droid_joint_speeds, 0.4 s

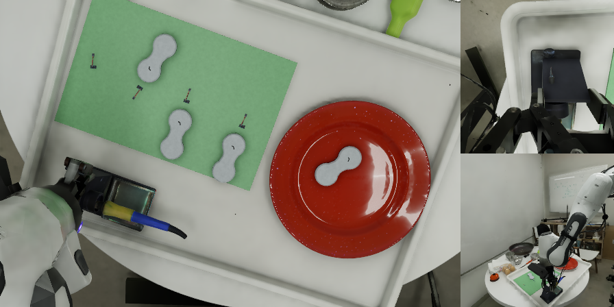R joints 38 42 -16 -116 23 154 115, 544 202 71, -1 0 -100, 94 -33 0, 53. Camera 725 -34 855, -15 2 -99, 2 -100 -3

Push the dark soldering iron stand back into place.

[0.01, 0.00, -0.01, 0.00, 0.01, 0.00, -0.01, 0.83]
